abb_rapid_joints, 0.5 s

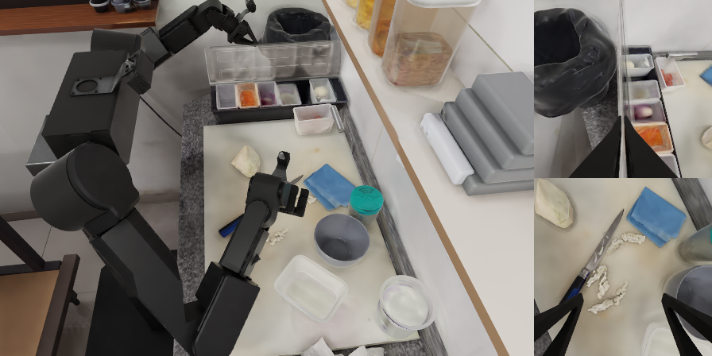R joints -33 28 41 -116 -49 11 89, 368 -67 155, 25 41 -88, 91 -42 7, 100. L joints -12 -54 40 102 64 -14 -70, 358 539 253, 75 -4 -66, -4 -100 1, 4. Camera 266 -625 922, 7 64 -77, 99 -12 0
T_ROB_R: MoveAbsJ [-32.5,28.1,40.9,-116.2,-48.7,11.2,89.0], vmax, fine, tool0;
T_ROB_R: g_MoveTo 99.5;
T_ROB_L: MoveAbsJ [-12.4,-53.9,39.9,101.6,64.0,-13.9,-69.6], vmax, fine, tool0;
T_ROB_L: g_MoveTo 3.8;

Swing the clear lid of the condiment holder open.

T_ROB_R: MoveAbsJ [-43.3,25.0,56.1,-107.9,-57.5,17.8,84.6], vmax, fine, tool0;
T_ROB_R: g_MoveTo 99.3;
T_ROB_L: MoveAbsJ [-12.4,-57.1,40.3,93.1,71.1,-15.5,-68.9], vmax, fine, tool0;
T_ROB_L: g_MoveTo 26.2;
